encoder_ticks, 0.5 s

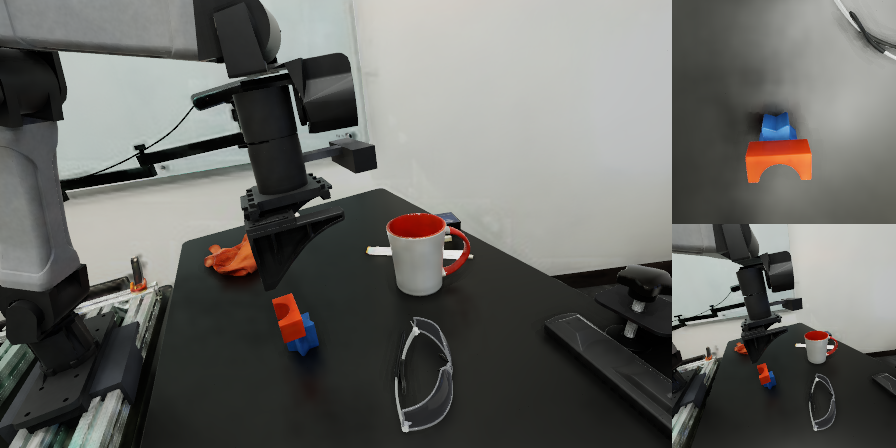R joints -21 109 96 -77 1 -17, 292 -129 142, 0 -3 -100, -8 -100 3, 74. Camera 277 -488 335, 27 87 -41, 92 -36 -16
1811,3292,3144,1176,2065,1860,74

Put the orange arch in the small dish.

1806,3285,3152,1181,2043,1861,74
